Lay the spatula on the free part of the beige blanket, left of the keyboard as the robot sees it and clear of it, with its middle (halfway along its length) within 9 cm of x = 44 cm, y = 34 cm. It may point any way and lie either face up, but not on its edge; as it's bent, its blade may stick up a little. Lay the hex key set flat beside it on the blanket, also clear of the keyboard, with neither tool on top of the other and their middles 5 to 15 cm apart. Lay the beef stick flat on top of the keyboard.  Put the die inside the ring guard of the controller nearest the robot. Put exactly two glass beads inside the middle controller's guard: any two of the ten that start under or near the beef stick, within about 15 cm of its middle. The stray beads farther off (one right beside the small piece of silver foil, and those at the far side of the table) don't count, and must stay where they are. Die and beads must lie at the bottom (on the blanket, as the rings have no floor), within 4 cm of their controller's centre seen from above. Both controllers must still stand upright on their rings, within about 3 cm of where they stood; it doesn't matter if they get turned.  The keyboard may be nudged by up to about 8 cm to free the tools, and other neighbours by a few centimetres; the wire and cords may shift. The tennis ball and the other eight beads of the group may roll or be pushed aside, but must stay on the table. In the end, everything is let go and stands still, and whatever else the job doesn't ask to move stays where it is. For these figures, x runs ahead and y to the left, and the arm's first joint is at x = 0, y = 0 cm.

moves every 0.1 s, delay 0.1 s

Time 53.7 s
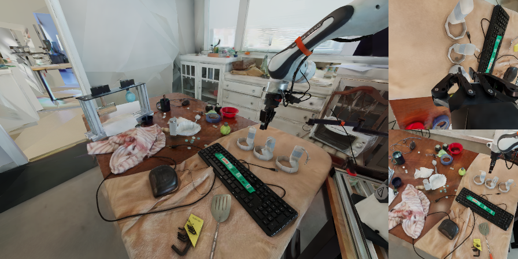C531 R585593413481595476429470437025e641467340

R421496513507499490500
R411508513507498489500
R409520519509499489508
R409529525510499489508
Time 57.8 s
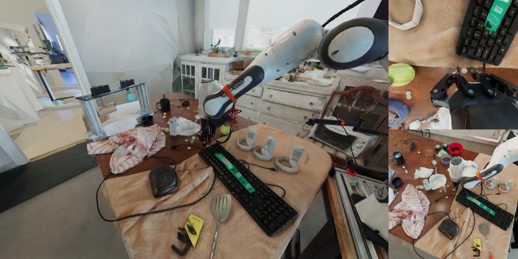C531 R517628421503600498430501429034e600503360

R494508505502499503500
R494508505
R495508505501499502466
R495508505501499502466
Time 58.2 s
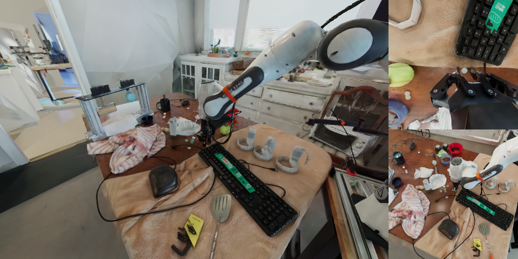C531 R517628421502600499430501429031e600504361

R495508504501499502469
R495509503501499502480
R495508503501499502489
R495507504
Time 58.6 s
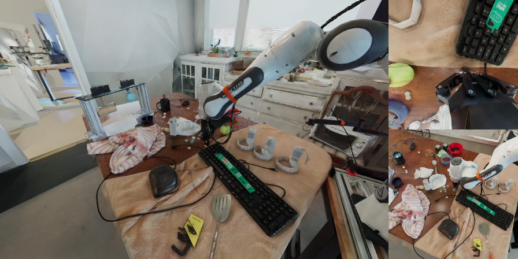C531 R517629421502600499430501429000e600504361

R495506504
R495506504
R495506504
R496506503
R498505502
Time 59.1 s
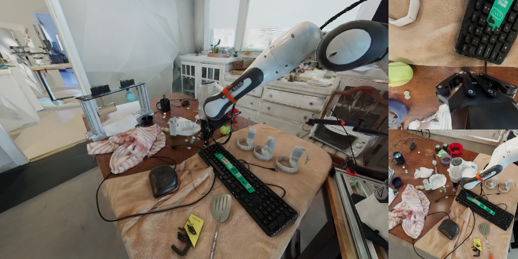C531 R516629422501600500430500429000e599504361

R499505501
R500505500
R501505499
R501505499
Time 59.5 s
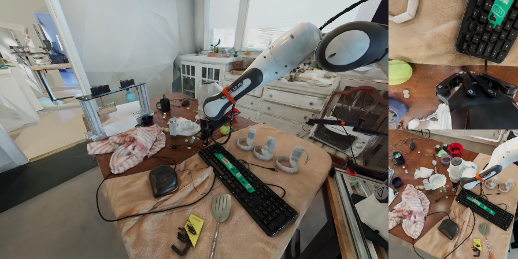C531 R515629422500600500431500428000e599505361

R501505499
R501505499
R501505499
R501505499
R502505499
R502498499500500500530
R501491499500500500530
R501484499500500499526
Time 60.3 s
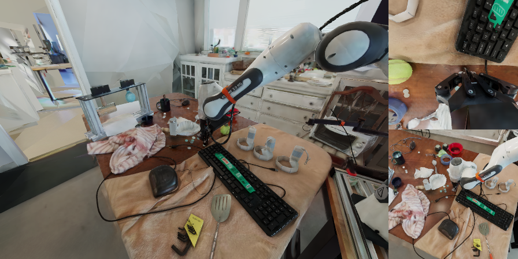C531 R515629423500600500431500428013e599505361

R500477499499500499517
R500478499499500499507
R501479498
R503482496
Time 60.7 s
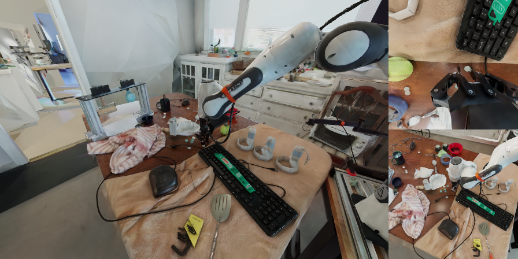C531 R514627424499600501431500428030e599505361

R504484495
R505484494
R505484494
R504485495
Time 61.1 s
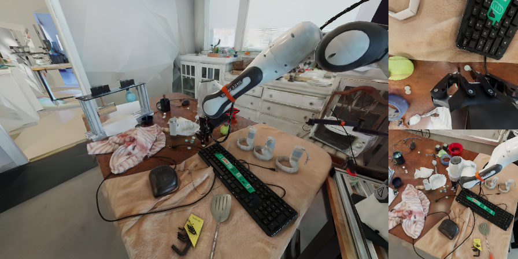C531 R514626424500600500431500428030e599504361

R503488496
R502493496
R502499497
R502502497
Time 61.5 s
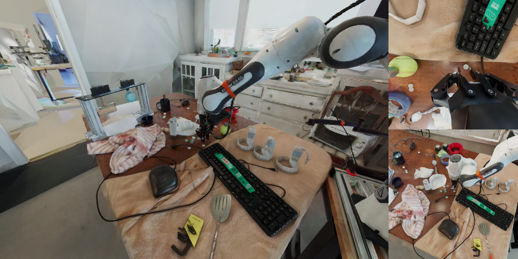C531 R514622423501600500431500428030e600503360

R502503497
R501502498
hold
hold
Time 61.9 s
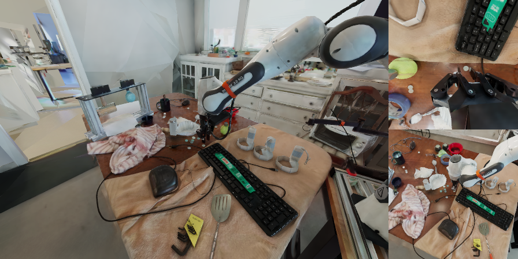C531 R515623422501600499431500428030e600503360

R498499501
R498500501
hold
hold
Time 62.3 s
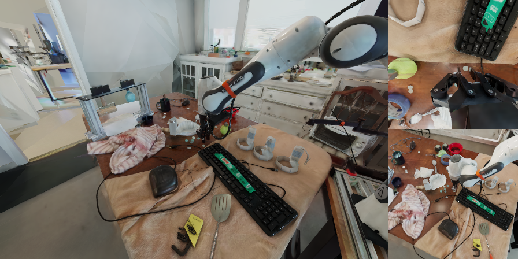C531 R515623422501600499431500428030e600502360

hold
hold
hold
hold
hold
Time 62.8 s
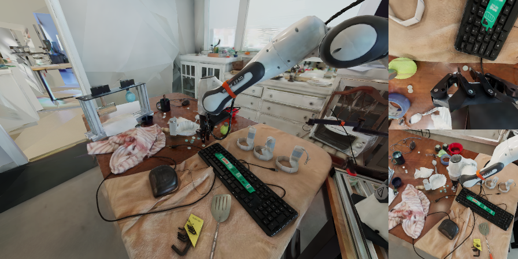C531 R515623422500600499431500428030e600503360

R496505499
R492510497
R492515497
R493520499
R495521502
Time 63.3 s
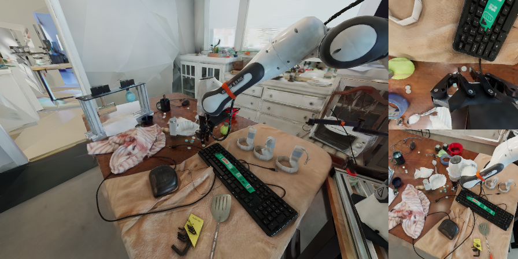C531 R514625420500600499432500427030e599504360

R496520504
R496517505
R495514505
R495510505
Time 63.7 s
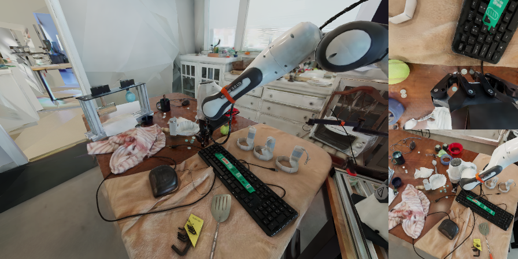C531 R514629420501600499432500427030e599505360

R495508505
R495506506
R495505506
R495505506
R495505506
R495505505
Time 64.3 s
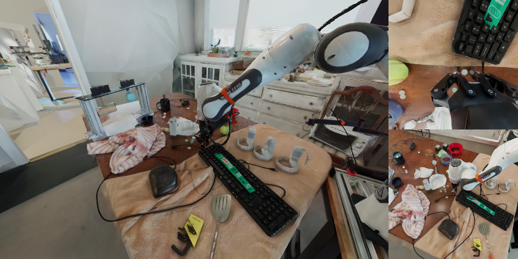C531 R514630421500600499431500427030e598506361

R496504504
R497503502
hold
hold
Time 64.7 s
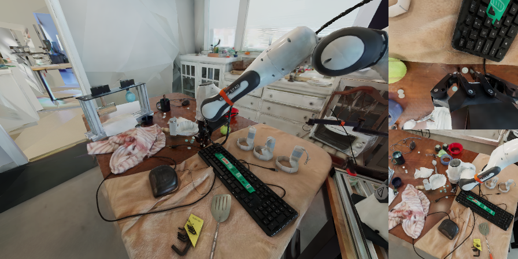C531 R512631422500600500431500428030e598507361

R502501498
R503501498
R503501498
R503501498
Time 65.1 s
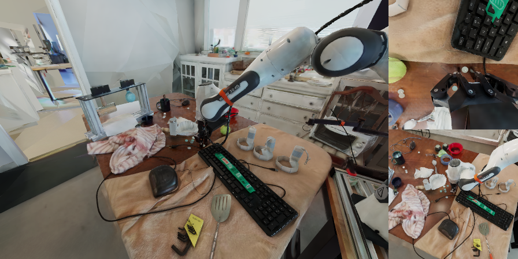C531 R512631422500600500431500428030e597508361

R503501498
R503501498
R503501498
R502501498
R502501498
R502501499
R502500499
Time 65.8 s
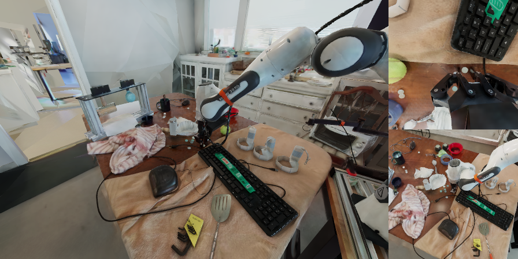C531 R512631422500600500431500428030e597508361

R502500499500500500470
R502500499500500500470
R502500499500500500474
R502498500501500500482
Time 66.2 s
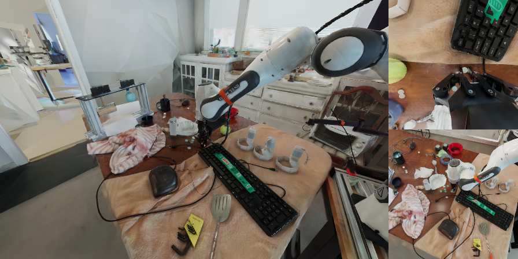C531 R512630422500600499431500428018e598507361

R502498500501500500482
R502498500501500500482
R502498500
R502498500
R502498500
R502498500
R502498500
R502498500
R502498500
R502498500
R502498500
R502498500
R502498500
R502498500
R502498500
R502498500
R502498500
R502498500
R502498500
R503485500
R503472500
R509447499500501501490
R514424499499502501490
R535417495496508502490
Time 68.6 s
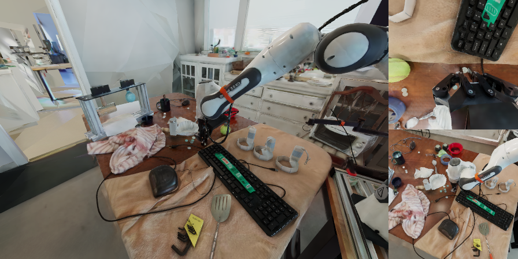C531 R513623422501600500430501429018e601502359

R554421491492514503490
R571433487489519504490
R580443483487521505490
R582449480487522506490
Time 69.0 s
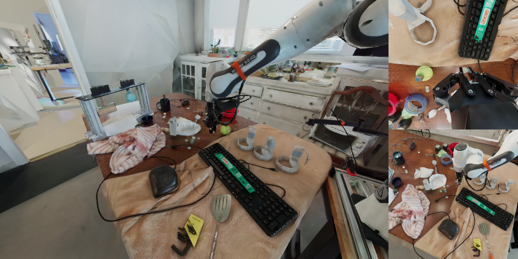C531 R530604422500600492419495441018e612487355

R581450478487523506490
R581454477488521506490
R580457477489520506490
R581468478492516506490
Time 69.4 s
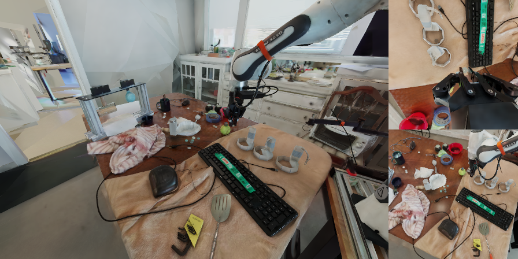C531 R556594418495598480408487462018e628475349

R581479479494512506490
R580493480497506506490
R577502481499502506490
R561504485501500506490
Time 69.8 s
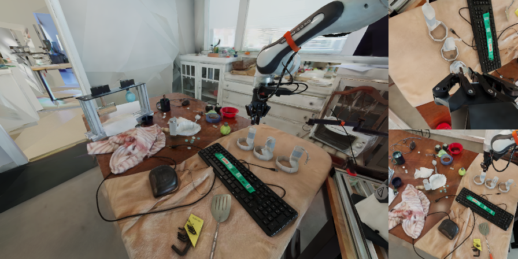C531 R586593412492596474404485475018e640467341

R545503491503499506490
R521498497503498506490
R505494502504498506490
R496491506504498506490
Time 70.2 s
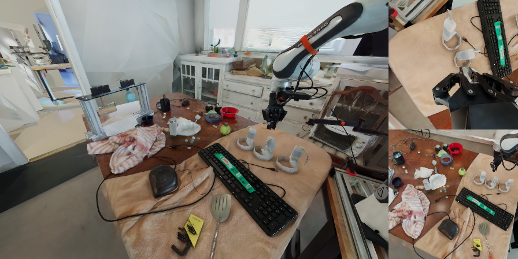C531 R596596409491596473404484475018e644466337

R493491508504498505490
R492491509504498505490
R492491509504498505490
R493491507503499505490
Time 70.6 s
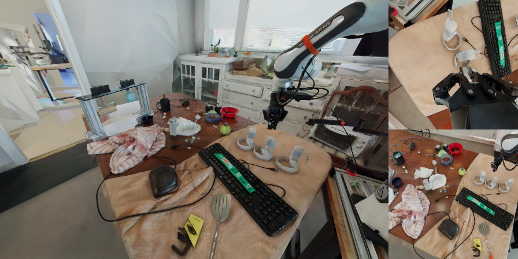C531 R595595410490596474405483474018e645465337

R495494504502499503490
R498497502
hold
hold
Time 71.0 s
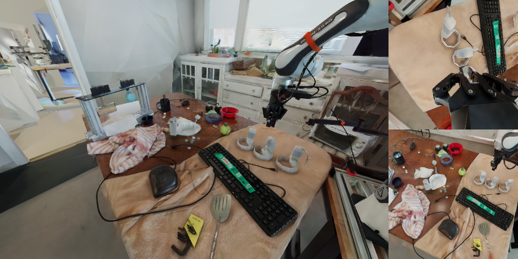C531 R594593411487596476406481473018e646465336

hold
hold
hold
hold
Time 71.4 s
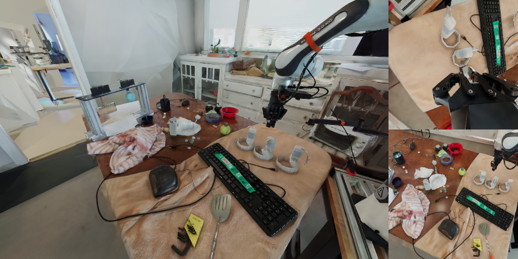C531 R594593411487596476406481473018e646465336

hold
R498512498
R496524495500501500490
R494541490499502501490
R493554488
R492561487
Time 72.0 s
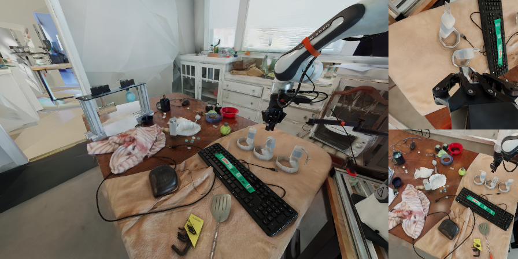C531 R593601408485596476406479475018e644466338

R491562488
R491554490
R491546492
R492534495
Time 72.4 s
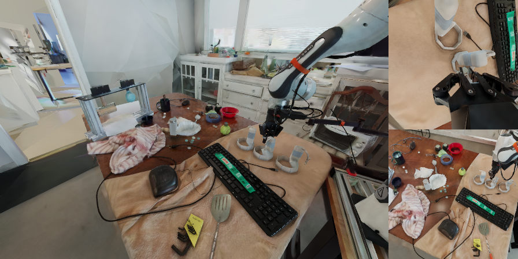C531 R592617404485596476405479475018e638469346

R493526496
R494516499
R495510500
R496505501
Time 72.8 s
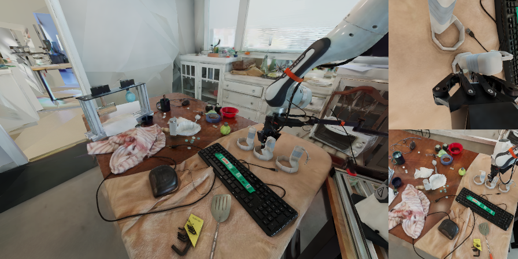C531 R591623403486596476405480475018e636472349

R496503501
R496504501500499500514
R496504501500499500507
R496504501500499499507
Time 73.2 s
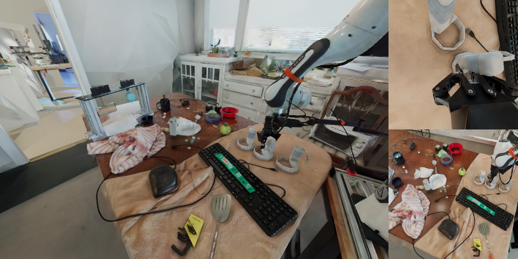C531 R591623403486596476405479475026e635472350

R497504502
R499503503
R501502503
R502501503
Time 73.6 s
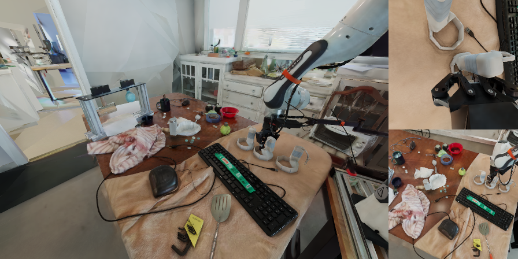C531 R590624403486596475406480474025e634473350

R502500502
hold
hold
hold
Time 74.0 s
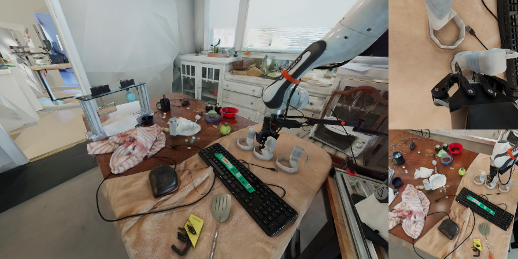C531 R590625403486596476406480474025e634473350

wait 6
R502489501
R504479504
R505467506
R506458507
R508442509
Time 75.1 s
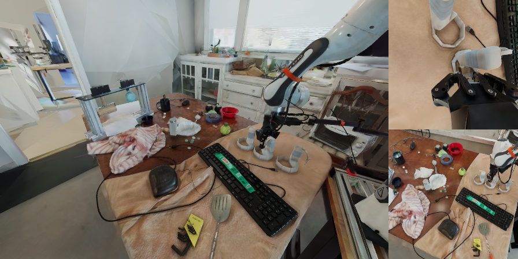C531 R591620406487596476405481474025e636471348

R510430511
R506423517501501500500
R501421523
R481442534504500498500
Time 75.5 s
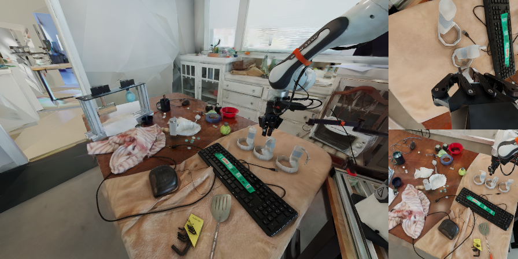C531 R592600412487596477405481474025e641467341

R463464545506500497500
R447485553508499495500
R436499557508499493500
R430506561508499492516
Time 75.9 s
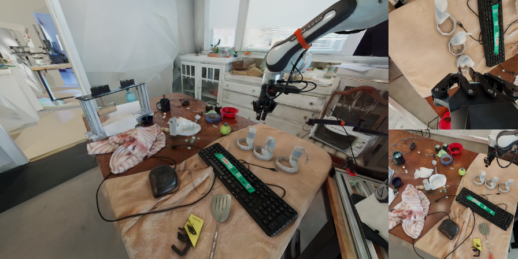C531 R581588426490599486405487473025e639469342

R428508565509499492516
R430509567509499493513
R431509567509499493500
R443513556505500495500
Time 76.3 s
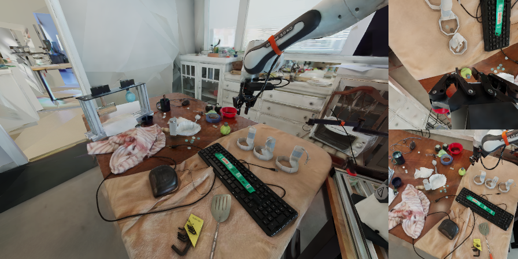C531 R559589445498600499404498470042e626479354

R454517545502500497500
R472515530
R485510519
R492504510
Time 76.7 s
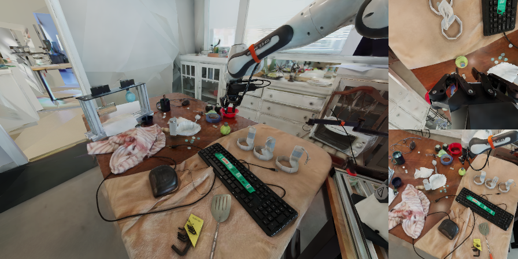C531 R550594453500600501404500470042e618487361

R496499505
R498498502
hold
R500502498
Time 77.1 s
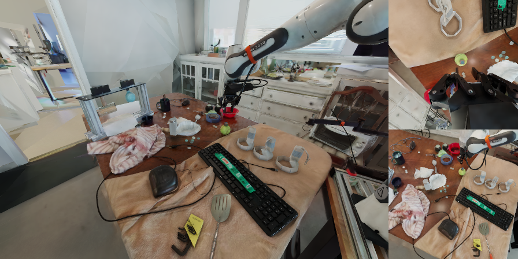C531 R550593455500600500404501471042e617489363

R500502497
R499502497
R499501498
hold
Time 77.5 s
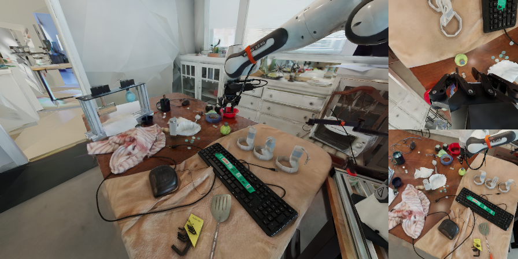C531 R549593455500600500404500471042e617489363

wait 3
R500512498
R500524497500499500500
R499538497
R498547499
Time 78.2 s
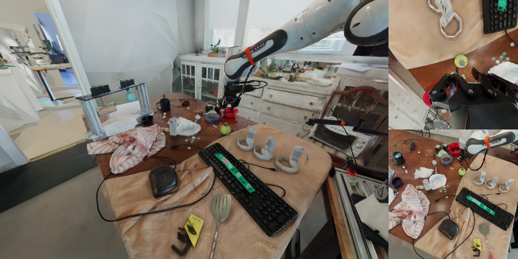C531 R550598453501600498405501470042e616491364

R498543501
R498536503
R499525503
R499519504
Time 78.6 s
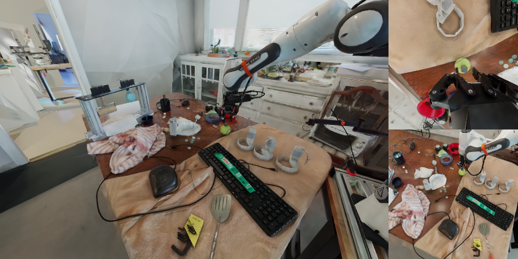C531 R549610453502600498405501470042e614495367

R499511503
R498506503
R498502503
R498500503
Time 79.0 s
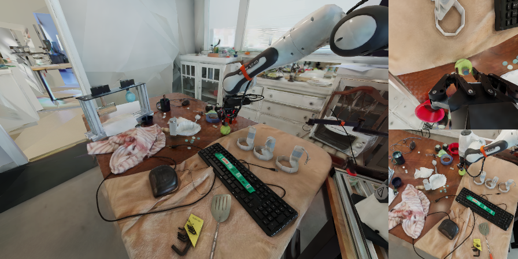C531 R549613453502600498405501470042e614496367

R498501503502499501460
R499502503502499501460
R499502502502499501462
R500502500501499501472
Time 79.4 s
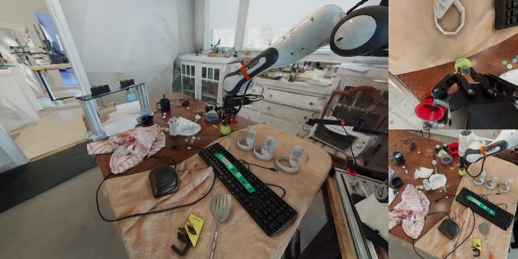C531 R549613454501600499405500470019e614496367

R501502500501499501481
R501501499500499500481
R501501499500499500481
R501501499
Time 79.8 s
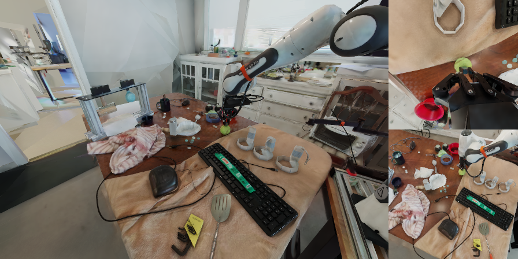C531 R549613454500600500405500470019e614496367

hold
hold
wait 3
R501488498
R502475498
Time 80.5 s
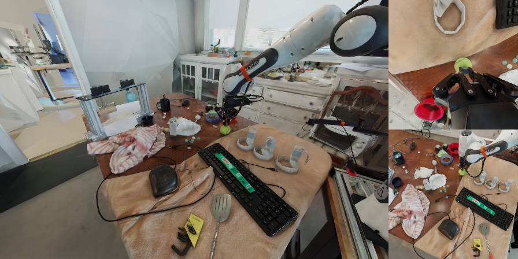C531 R549613454500600500405500469019e614495367

R506451491500498499490
R511430484499496498490
R525433462498488495490
R537444442496482492490
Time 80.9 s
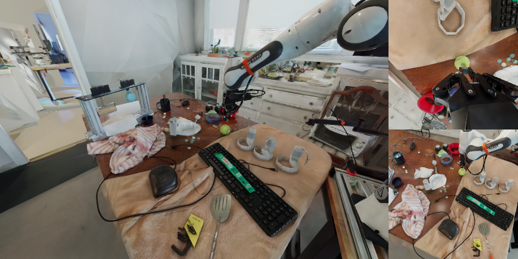C531 R551598451502600501407502462019e618488361

R548464425496477490490
R554477417495474489490
R557484414495473488490
R559485414496472488490
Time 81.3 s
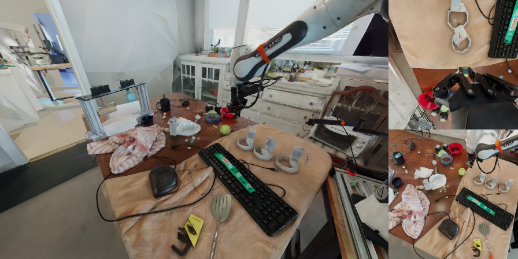C531 R565593430513599499422510439019e627475349

R559485416496474489490
R558485417497476491490
R557488419498482493490
R557491420499486495490
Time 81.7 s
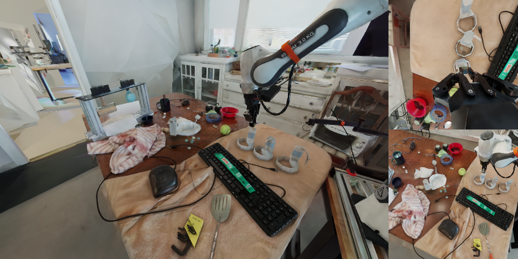C531 R578593410523597499438514423019e636468337

R555496423500492498490
R552500426501495500490
R543501440502498502490
R534499453503499502490
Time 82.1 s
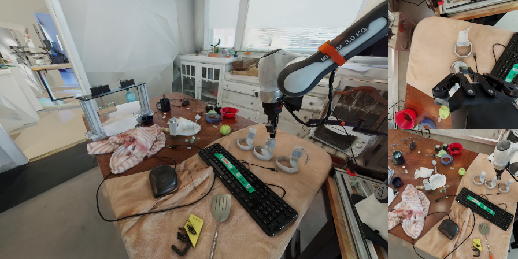C531 R594595387527596498445514418019e648463323

R519495473503501502490
R508493487503502502490
R500492498503502502490
R496492502502503502490
